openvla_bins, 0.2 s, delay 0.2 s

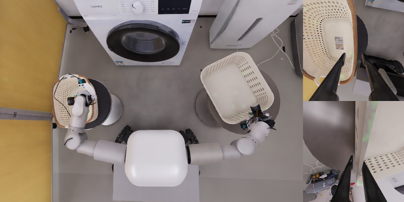R 550 75 911, 7 -19 98, -43 -89 -14, 14. L -339 -23 895, -13 -11 99, 98 -19 11, 40. Camera 1503, -4 -13 -99

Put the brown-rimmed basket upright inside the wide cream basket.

127 128 128 128 128 128 253 126 127 144 129 126 126 255
